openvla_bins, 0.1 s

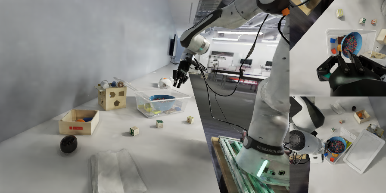R 216 -73 948, -36 93 6, -79 -26 -55, 34. Camera 358, 8 -95 -29

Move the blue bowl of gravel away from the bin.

125 135 129 128 128 128 98
